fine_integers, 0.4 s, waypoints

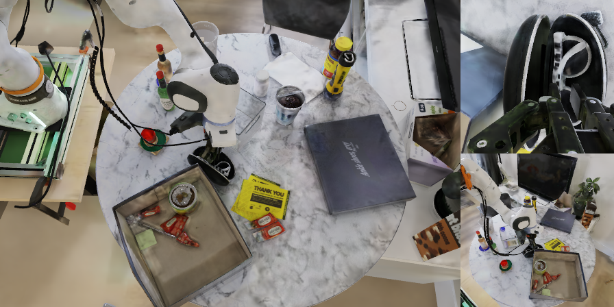R 539 -152 53, -12 -17 -98, 54 82 -21, 19. Camera 602 -595 974, -1 45 -89, 100 2 0
53931,-15207,5346,-8758,-29314,3108,1886

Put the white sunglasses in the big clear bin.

53357,-16014,3467,-8912,-28952,4126,1914
